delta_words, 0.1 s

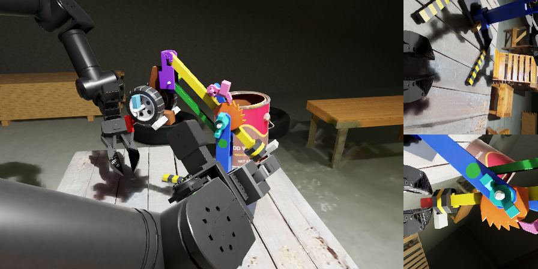R 130 300 516, 50 18 85, 69 -68 -26, 21. L -196 416 683, 37 46 -80, -91 1 -41, 23. Camera 467, 0 41 91, 100 0 0

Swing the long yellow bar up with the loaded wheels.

R left 5 down 5 away 1 tipleft 1 close 1 L open 1
